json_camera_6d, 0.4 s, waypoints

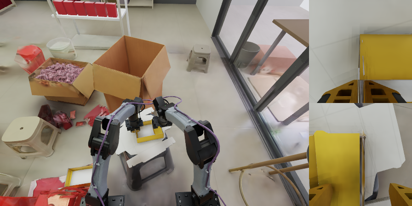R 40 136 902, -8 41 91, 97 -16 16, 59. L -121 175 915, 0 68 73, 97 -16 16, 3. Camera 1345, 2 -63 -77
{"right": {"position": [0.040, 0.136, 0.902], "rotation": [-0.216, -0.895, 0.389, 0.973, -0.163, 0.165], "gripper": 0.059}, "left": {"position": [-0.121, 0.175, 0.915], "rotation": [-0.227, -0.713, 0.664, 0.974, -0.163, 0.157], "gripper": 0.003}}

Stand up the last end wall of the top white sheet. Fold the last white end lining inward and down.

{"right": {"position": [0.049, 0.168, 0.938], "rotation": [-0.203, -0.877, 0.434, 0.976, -0.148, 0.158], "gripper": 0.044}, "left": {"position": [-0.121, 0.175, 0.915], "rotation": [-0.234, -0.713, 0.661, 0.972, -0.169, 0.162], "gripper": 0.000}}
